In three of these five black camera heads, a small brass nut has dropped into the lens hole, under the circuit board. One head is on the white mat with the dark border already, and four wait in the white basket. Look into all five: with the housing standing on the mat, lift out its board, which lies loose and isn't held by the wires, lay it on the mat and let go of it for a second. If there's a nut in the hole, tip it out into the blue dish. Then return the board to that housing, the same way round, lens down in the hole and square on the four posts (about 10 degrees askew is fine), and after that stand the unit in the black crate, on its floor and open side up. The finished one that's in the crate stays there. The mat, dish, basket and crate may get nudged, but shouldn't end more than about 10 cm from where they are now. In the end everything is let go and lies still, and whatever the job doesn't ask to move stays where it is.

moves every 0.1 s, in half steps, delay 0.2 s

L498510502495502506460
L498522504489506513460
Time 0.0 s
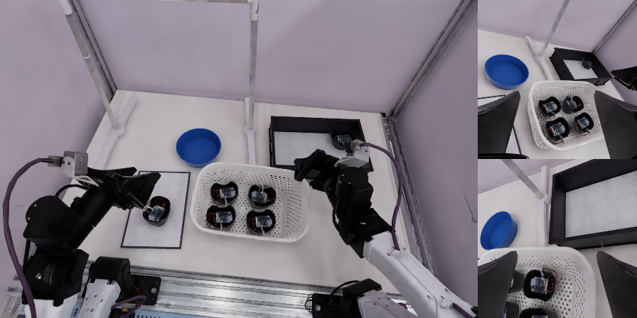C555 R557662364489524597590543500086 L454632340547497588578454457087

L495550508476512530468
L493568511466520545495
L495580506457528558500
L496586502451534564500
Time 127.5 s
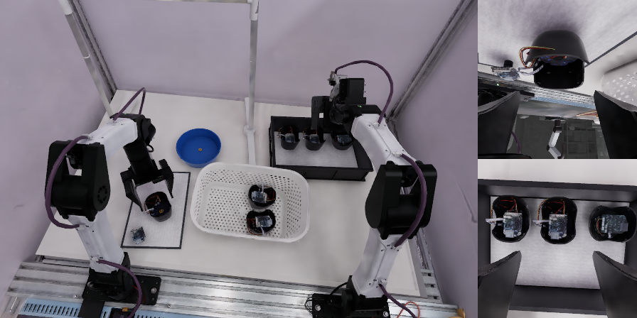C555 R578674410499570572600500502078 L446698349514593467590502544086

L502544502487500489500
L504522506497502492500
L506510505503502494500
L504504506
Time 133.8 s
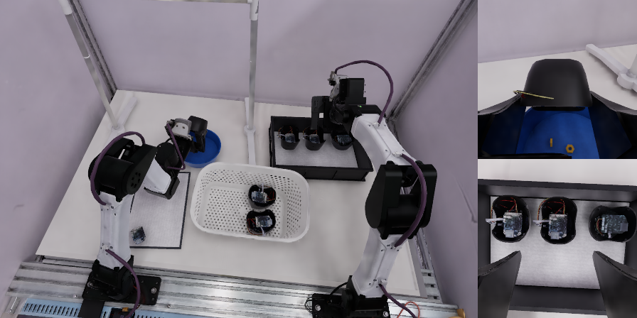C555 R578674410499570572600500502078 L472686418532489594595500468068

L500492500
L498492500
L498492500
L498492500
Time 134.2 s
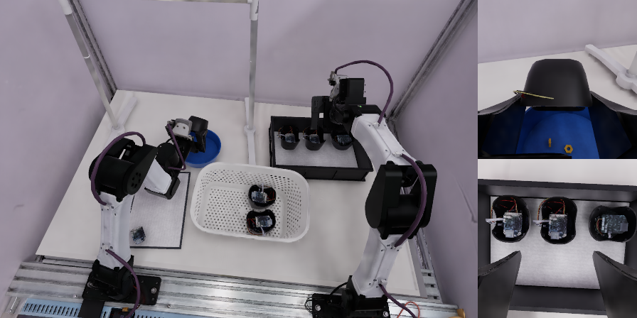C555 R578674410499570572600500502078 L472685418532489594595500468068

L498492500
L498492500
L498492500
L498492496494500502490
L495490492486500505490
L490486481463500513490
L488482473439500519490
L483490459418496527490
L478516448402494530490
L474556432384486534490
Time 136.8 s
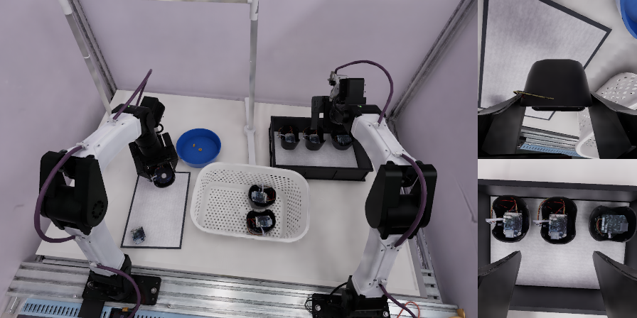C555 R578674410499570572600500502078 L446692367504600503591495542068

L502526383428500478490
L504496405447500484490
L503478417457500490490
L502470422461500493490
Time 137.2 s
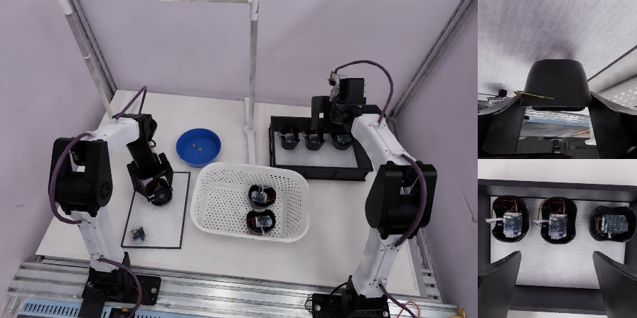C555 R578674410499570572600500502078 L446703359514597481590496543068

L500470422461498495490
L500470422461498495490
L500470422461498495490
L498470424462498497490
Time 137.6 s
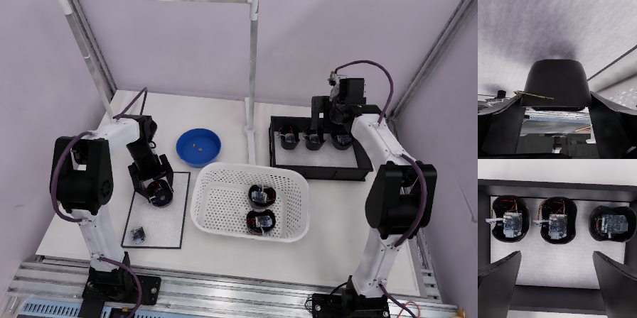C555 R578674410499570572600500502078 L447703359515597480590495543068

L496470426464498499490
L496472432466500501490
L495476440470500502490
L496478450474500502490
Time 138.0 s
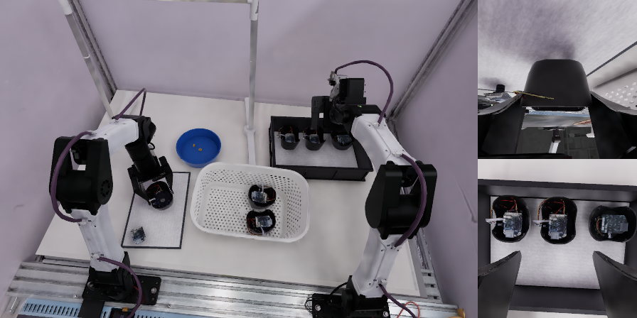C555 R578674410499570572600500502078 L447701356517595475590495544068

L497482460480500502490
L497486468484500501490
L496490476488500501490
L497494484492500501490
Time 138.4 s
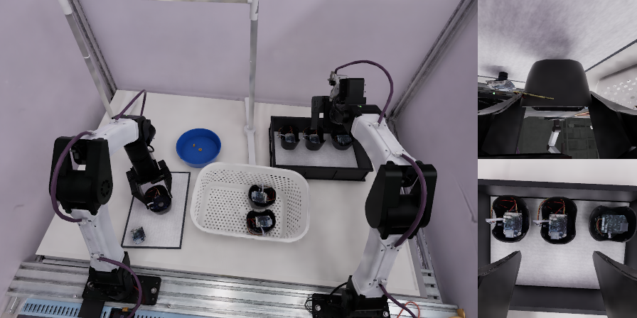C555 R578674410499570572600500502078 L447700351517593468590499544068

L499496492
hold
hold
hold
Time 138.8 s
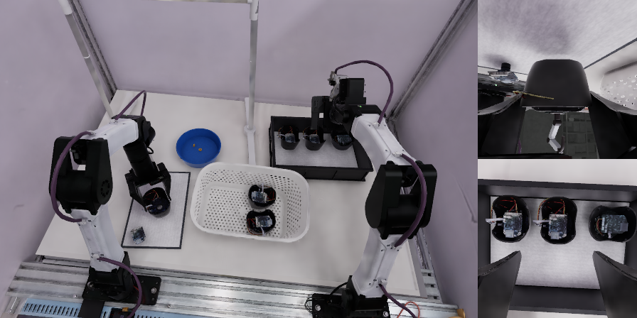C555 R578674410499570572600500502078 L446698349517592464590501544068

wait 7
L500510502496500498490
L500520502492500497490
L500530502488500495490
L500536504487500493490
L501528508496500494490
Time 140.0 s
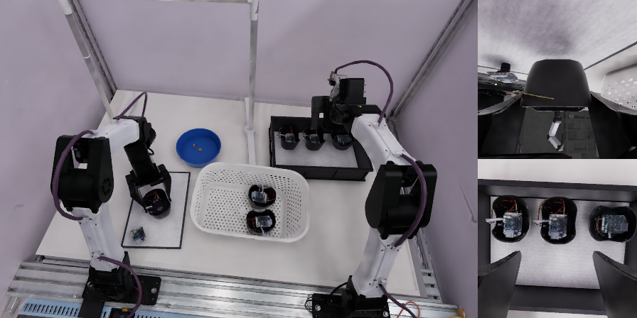C555 R578674410499570572600500502078 L447701348517590460590502544068

L501522512
L501512514506500496490
L501506510
L499504508
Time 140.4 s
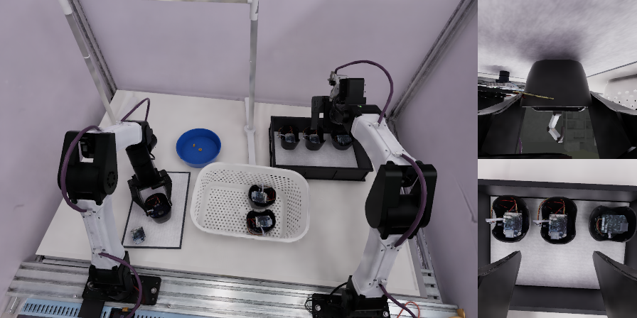C555 R578674410499570572600500502078 L447705348519588456590502544068

L499504506
L499504506
L499504506
L500502506
L500502504
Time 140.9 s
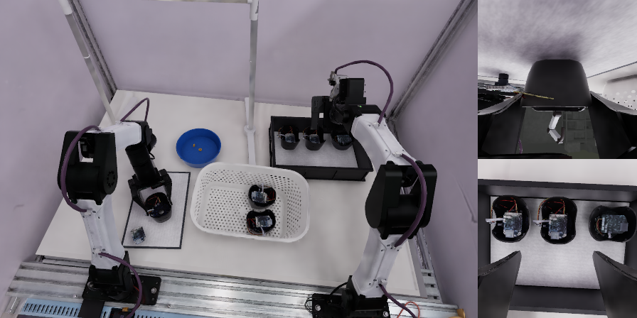C555 R578674410499570572600500502078 L446705348520588457590501544068

hold
L500500502502500500517
L500500502500500500517
L500498500500500500515
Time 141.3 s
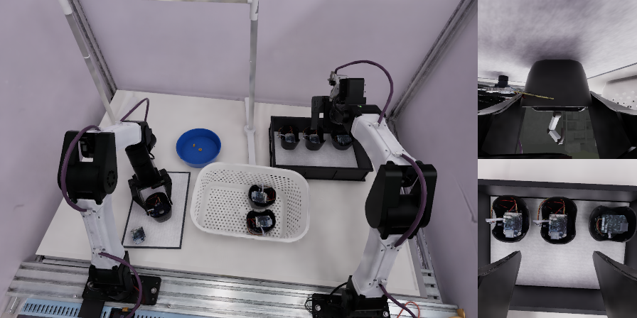C555 R578674410499570572600500502078 L446705349520588457590501544069

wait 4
L498488502504500504500
L498478502510500505500
L498456502519500510500
L498434502529500516500
L494414500546500524500
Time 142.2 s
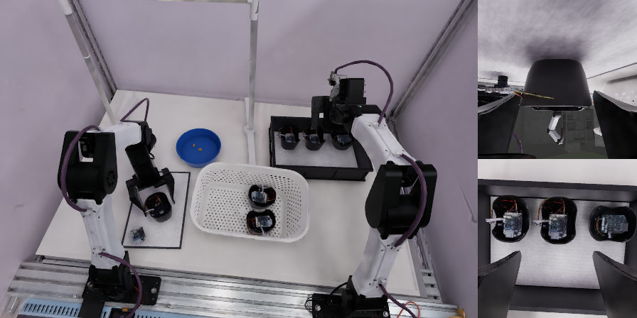C555 R578674410499570572600500502078 L447705349521589459590500544084

L491406493555500534500
L471436460563498539483
L451470440570496542483
L429506420574494546487
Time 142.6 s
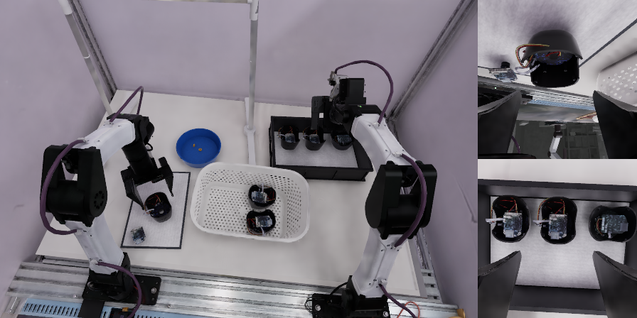C555 R578674410499570572600500502078 L447691349512598483591496542080

L420520426580492548500
L430538456574494542500
L438550477565492535500
L458550507544492524500
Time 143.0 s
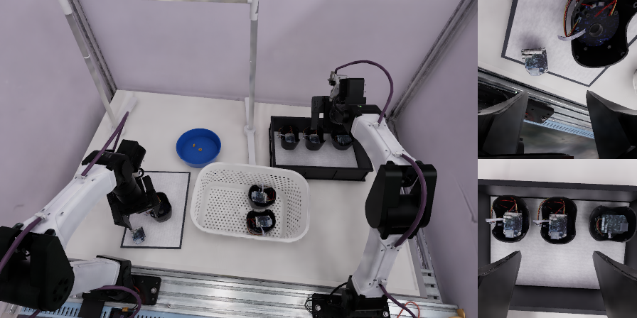C555 R578674410499570572600500502078 L437693330494599515591499541068

L474546524530492518500
L487526535519492512500
L493512537517494509500
L495502533517494507500
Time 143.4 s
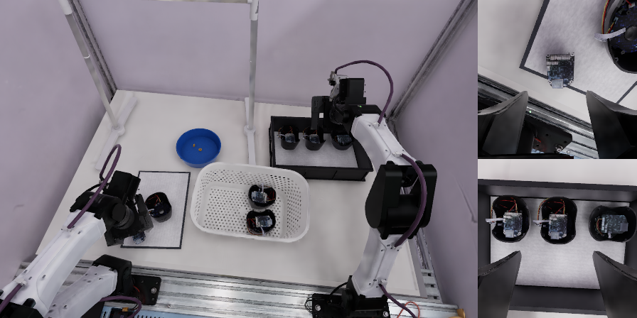C555 R578674410499570572600500502078 L433700327486595528591501542068

L494502527514496505500
L494500525514496505500
L494502523512496505500
L494500519510496505500
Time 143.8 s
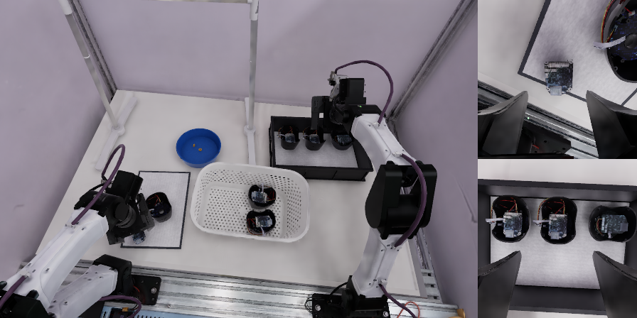C555 R578674410499570572600500502078 L433701328485595529590501543068

L495500512508496503500
L499500508
L498500502
hold
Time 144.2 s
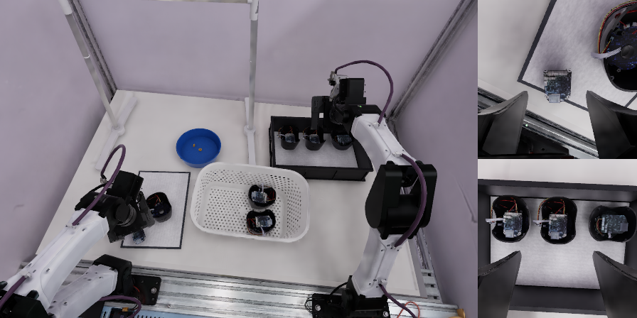C555 R578674410499570572600500502078 L432701331483593533590501544068

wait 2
L504512498
L506524498
L504536498
L502540500
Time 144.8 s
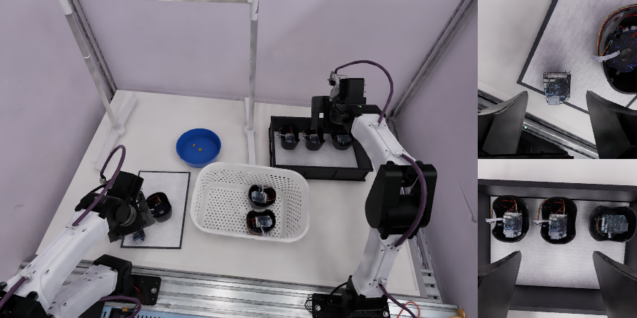C555 R578674410499570572600500502078 L432702331483593533590501545068

L500534504
L501528508
L501516510
L503508510
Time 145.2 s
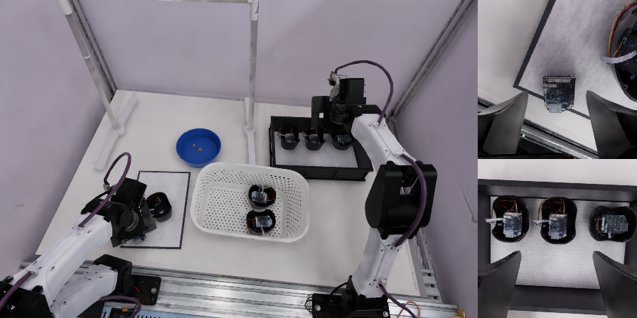C555 R578674410499570572600500502078 L432708329482593532590502544068

L503502508
L500502504
hold
hold
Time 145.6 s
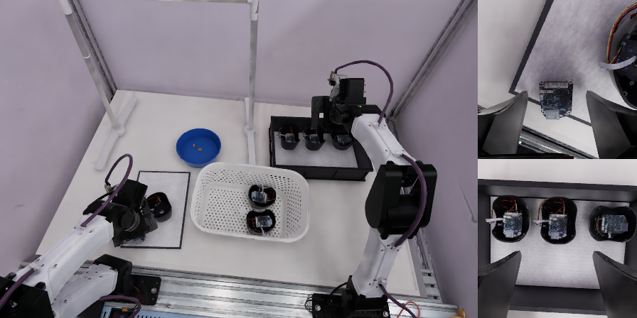C555 R578674410499570572600500502078 L432709331483593534590501544068

hold
hold
hold
hold
